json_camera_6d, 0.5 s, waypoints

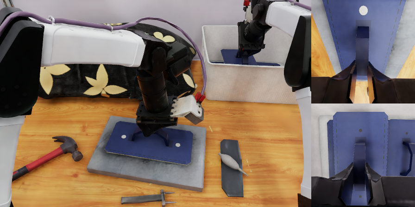R 317 -182 848, 5 11 99, 100 3 -5, 20. L -16 73 634, 17 75 63, -18 66 -73, 20. Camera 549, -2 -75 -67
{"right": {"position": [0.317, -0.182, 0.848], "rotation": [0.035, -0.994, 0.104, 0.998, 0.030, -0.053], "gripper": 0.020}, "left": {"position": [-0.016, 0.073, 0.634], "rotation": [0.969, -0.010, -0.248, -0.181, 0.656, -0.733], "gripper": 0.020}}

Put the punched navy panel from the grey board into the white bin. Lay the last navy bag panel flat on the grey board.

{"right": {"position": [0.318, -0.174, 0.858], "rotation": [0.050, -0.993, 0.104, 0.996, 0.042, -0.074], "gripper": 0.000}, "left": {"position": [-0.017, 0.074, 0.635], "rotation": [0.970, -0.006, -0.243, -0.181, 0.648, -0.740], "gripper": 0.000}}
